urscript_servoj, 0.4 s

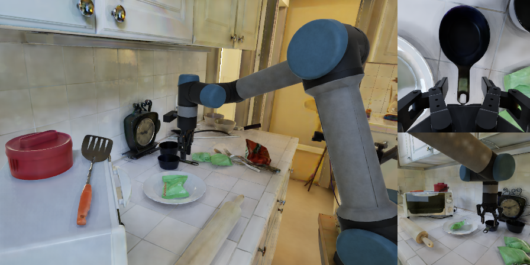R joints -229 -64 87 -113 -90 -34, 527 -397 72, -1 0 -100, -26 -97 0, 51. Camera 496 523 461, -2 -95 -31, -100 0 6
servoj([-3.9916, -1.1110, 1.5219, -1.9756, -1.5705, -0.5874])
rq_move(101)

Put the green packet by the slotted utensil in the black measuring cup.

servoj([-3.9895, -1.1307, 1.4773, -1.9119, -1.5725, -0.5852])
rq_move(0)
